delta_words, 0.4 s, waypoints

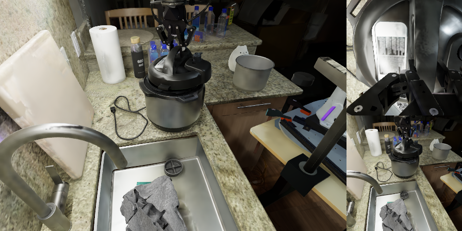R 12 257 655, 6 100 0, 92 -5 -39, 30. Camera 555, 0 64 77, 100 1 0

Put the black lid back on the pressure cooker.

R left 14 up 11 near 1 ccw 1 tipleft 3 close 30
